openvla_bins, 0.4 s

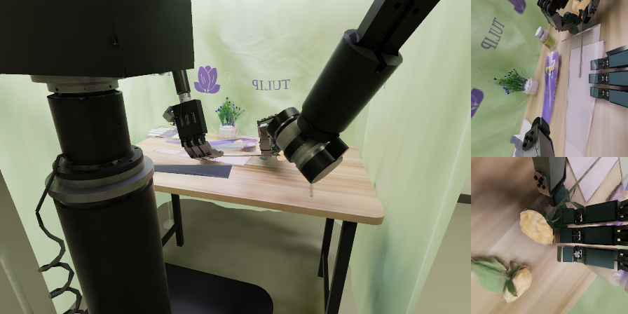R 133 -9 1010, 16 93 33, -28 36 -89, 9, tips -111 -72 125, -88 -85 117, -63 -101 117, -43 -121 111. L -150 -96 1036, 28 -10 96, 74 66 -15, 114, tips -111 41 144, -161 174 130, -134 194 129, -109 215 122. Camera 408, 0 -92 -38

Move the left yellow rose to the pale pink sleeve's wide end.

121 130 132 130 126 133 17 128 128 128 128 128 128 128 128 128 128 128 128 128 128 128 128 128 128 255 128 128 128 128 128 128 128 128 128 128 128 128
